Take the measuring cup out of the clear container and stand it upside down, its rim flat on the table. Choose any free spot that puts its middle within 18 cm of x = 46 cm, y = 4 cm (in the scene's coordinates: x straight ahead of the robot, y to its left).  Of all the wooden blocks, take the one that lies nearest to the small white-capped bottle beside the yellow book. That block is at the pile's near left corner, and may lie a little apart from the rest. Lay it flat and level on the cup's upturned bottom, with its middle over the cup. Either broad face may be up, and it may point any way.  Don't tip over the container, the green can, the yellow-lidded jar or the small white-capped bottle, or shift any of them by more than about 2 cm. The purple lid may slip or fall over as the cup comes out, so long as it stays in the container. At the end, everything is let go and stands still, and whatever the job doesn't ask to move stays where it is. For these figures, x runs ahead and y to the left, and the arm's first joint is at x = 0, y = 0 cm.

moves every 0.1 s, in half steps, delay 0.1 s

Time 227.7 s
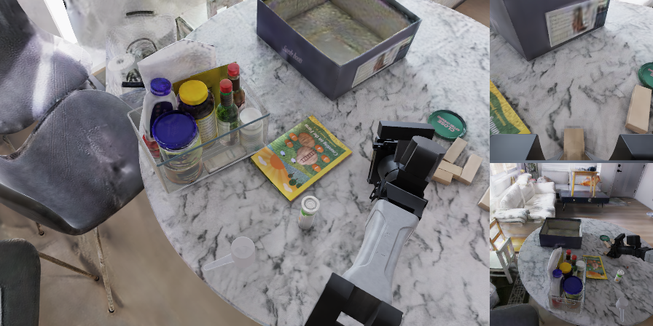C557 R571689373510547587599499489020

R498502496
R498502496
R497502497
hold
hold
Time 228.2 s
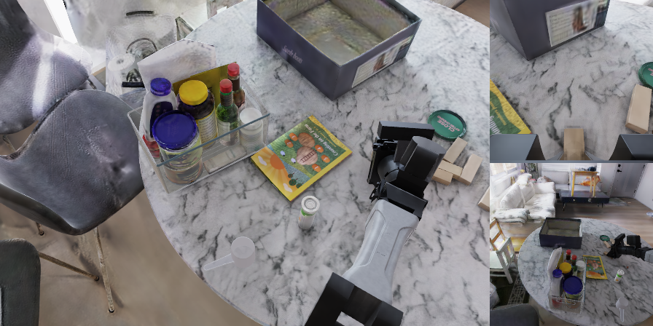C557 R571689373510548587599499489020

R498480496
R498458493
R492436491
R491416492
R482402491508500496490
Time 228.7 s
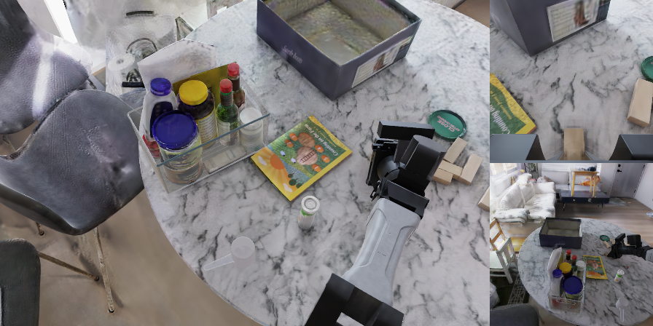C557 R569688370509553585599502489020

R474386487512500494490
R463368483515500491490
R453354485519500489490
R435346481520498488490
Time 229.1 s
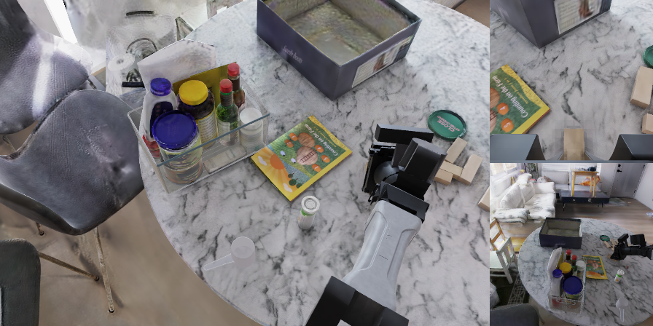C557 R563682363508556583599503488020

R421346477519498489490
R422362476518498491490
R431378478518500491490
R441396478516502493490
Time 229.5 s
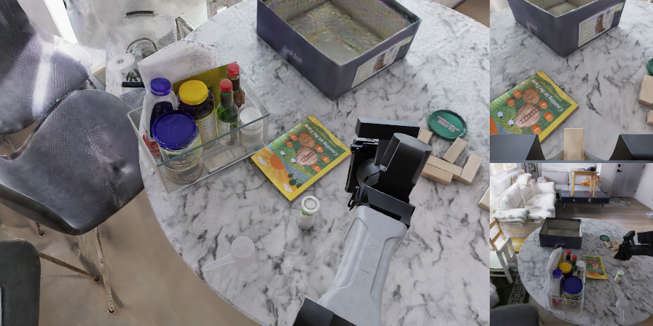C557 R550668356507553584600502490020

R440412475513502493490
R437420473515502494490
R438420475515500494490
R435424476515500494490
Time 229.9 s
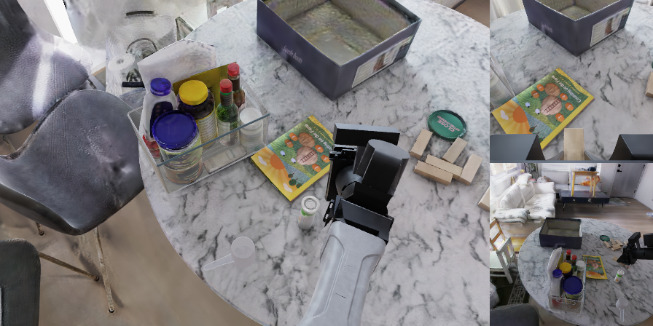C557 R539664348507554584600502490020

R435428476516502493490
R434434473515502494490
R433440472515502494490
R434444473517502495490
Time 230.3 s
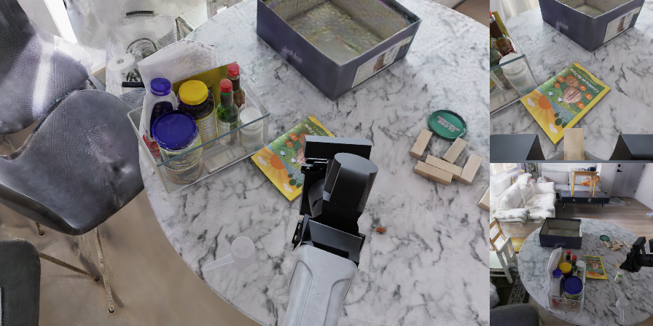C557 R527662341507554584600501491020

R433446472517502495490
R453448485515502497490
R454456486515502497490
R450464483515504497490
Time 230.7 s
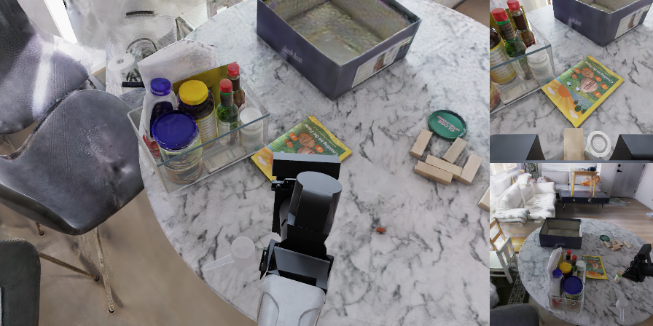C557 R517662334507553585600501492020

R436474471514502496490
R452466487515502497490
R459474490515504497490
R462484490515506497490
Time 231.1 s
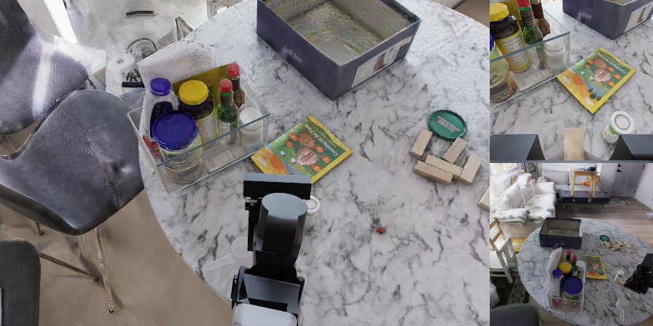C557 R508665328507553585600500492020

R453496482514504498490
R459490490513502500490
R473486499513504500490
R482482509516504500490
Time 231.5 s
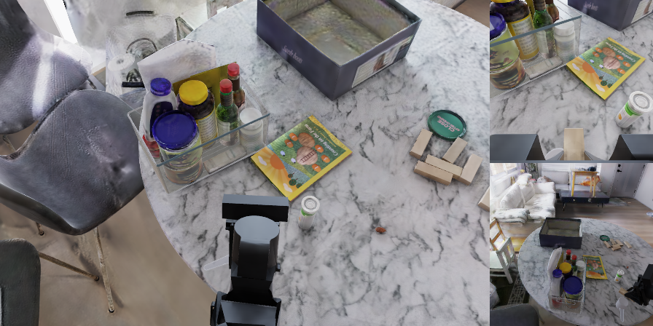C557 R501672323507554584600500492020

R484482510516502500490
R486482512514502498490
R487478513514502498490
R487474516514500498490
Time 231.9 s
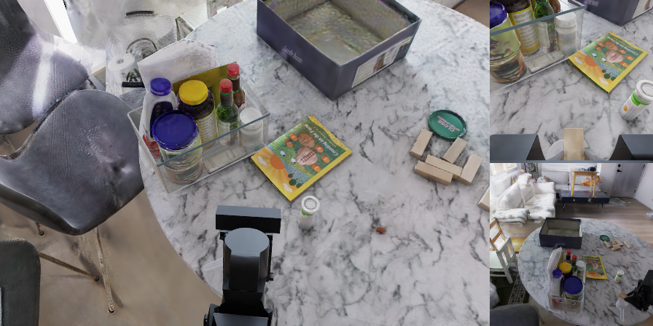C557 R499675321508552585600499491020

R489476517513500500490
R489476517513500500490
R488478518513500500490
R488478518513500500490
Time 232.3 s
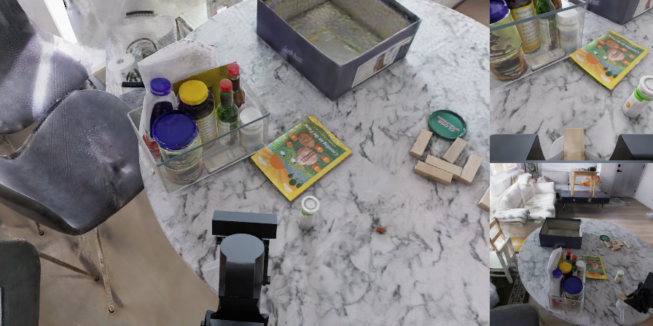C557 R498676320508551585600499491020

R491478518510500500490
R492476517510500500490
R492476517510500500490
R492476517508500499490
